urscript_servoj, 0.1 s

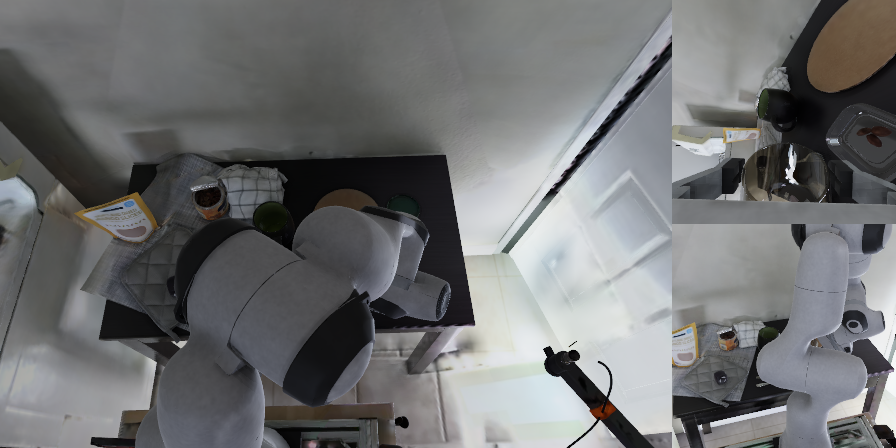R joints -30 17 -11 -143 71 113 -32, 383 -147 143, 43 74 -52, -15 -51 -85, 72. Camera 1 -162 1105, 46 0 -89, 0 -100 0
servoj([-0.5159, 0.3027, -0.1958, -2.4976, 1.2435, 1.9702, -0.5567])
rq_move(19)

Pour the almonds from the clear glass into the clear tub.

servoj([-0.5147, 0.2871, -0.1985, -2.5087, 1.2398, 1.9747, -0.5590])
rq_move(55)
